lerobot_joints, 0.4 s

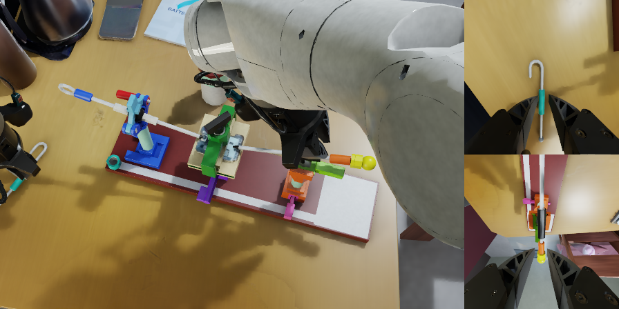R joints 35 -112 -66 -74 82 52 61, 399 -59 202, -7 -48 -87, 99 -12 -1, 22. L joints 8 -21 24 -78 -66 54 -24, 378 445 22, -1 -1 -100, -41 -91 1, 29. Camera 92 42 834, 40 4 -91, 11 -99 0
{"right_j1.pos": 34.7, "right_j2.pos": -112.0, "right_j3.pos": -66.4, "right_j4.pos": -74.4, "right_j5.pos": 82.5, "right_j6.pos": 51.9, "right_j7.pos": 61.3, "right_grip.pos": 24, "left_j1.pos": 8.3, "left_j2.pos": -21.4, "left_j3.pos": 24.0, "left_j4.pos": -78.2, "left_j5.pos": -66.0, "left_j6.pos": 54.4, "left_j7.pos": -23.9, "left_grip.pos": 32}

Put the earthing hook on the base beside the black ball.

{"right_j1.pos": 34.7, "right_j2.pos": -112.0, "right_j3.pos": -66.4, "right_j4.pos": -74.4, "right_j5.pos": 82.5, "right_j6.pos": 51.9, "right_j7.pos": 61.3, "right_grip.pos": 24, "left_j1.pos": 7.4, "left_j2.pos": -23.0, "left_j3.pos": 27.1, "left_j4.pos": -76.7, "left_j5.pos": -68.1, "left_j6.pos": 52.4, "left_j7.pos": -22.7, "left_grip.pos": 29}
